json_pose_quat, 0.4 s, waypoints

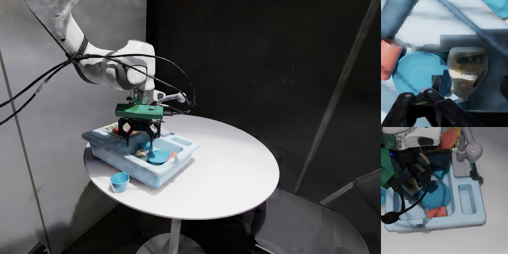R 616 74 105, 0 0 -100, -62 79 0, 76. Camera 177 -363 450, 81 44 -38, 52 -85 12
{"arm": {"position": [0.616, 0.074, 0.105], "rotation": [0.001, 0.326, -0.945, 0.000], "gripper": 0.076}}

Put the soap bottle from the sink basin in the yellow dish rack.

{"arm": {"position": [0.612, 0.074, 0.060], "rotation": [0.002, 0.319, -0.948, 0.000]}}
